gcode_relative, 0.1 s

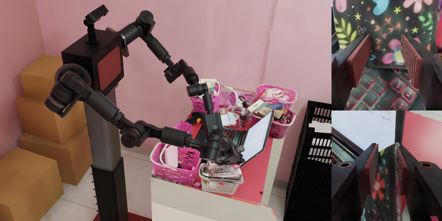R 758 -102 131, 28 61 -74, 54 -73 -40, 20. L 637 -28 59, 40 -51 -76, -78 -62 0, 38. Camera 869 -1471 1321, -29 77 -56, 94 35 0

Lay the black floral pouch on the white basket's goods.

T1 G91 G1 X0.0 Y0.0 Z0.0 A0.0 B0.0 C0.0 S14.0
T2 G91 G1 X0.0 Y0.0 Z0.0 A0.0 B0.0 C0.0 S39.6
